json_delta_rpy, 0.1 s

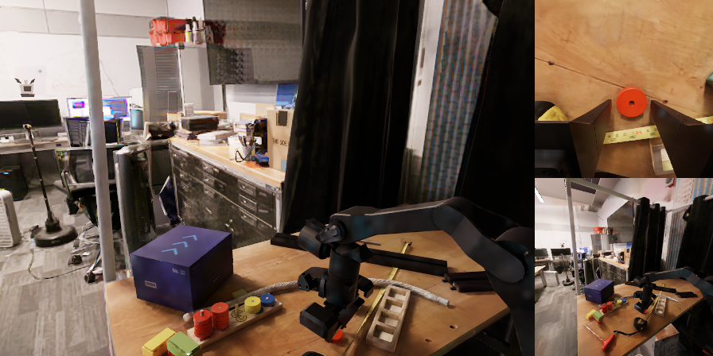R 386 -27 19, 10 1 -100, 7 -100 0, 46. Camera 51 462 506, 71 -65 -27, -68 -73 -2

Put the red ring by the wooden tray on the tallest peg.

{"arm": {"position": {"x": -0.4, "y": -0.5, "z": -0.5}, "rotation": {"roll": 0.6, "pitch": -3.9, "yaw": -0.1}}}
